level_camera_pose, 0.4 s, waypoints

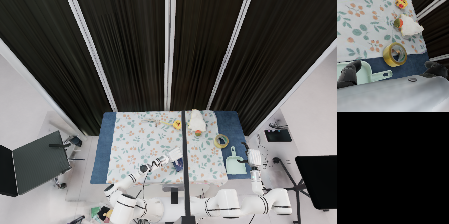R 488 1165 438, -53 63 58, 21 -56 80, 106, tips -5 66 143, -9 160 139, -19 85 83, -35 87 75, -51 85 66. L 80 1312 446, 24 97 5, 88 -24 42, 77, tips 3 77 137, 15 142 144, 24 79 93, 38 81 81, 52 81 67. Camera 1362, 1 84 54, 100 -1 0
R622791359447563558521444580106t500500500i500500500m500500500r500500500l500500500 L520828361524597505588476542077t500500500i500500500m500500500r500500500l500500500

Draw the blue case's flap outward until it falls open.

L512830357508600504590491542083t500501499i500499500
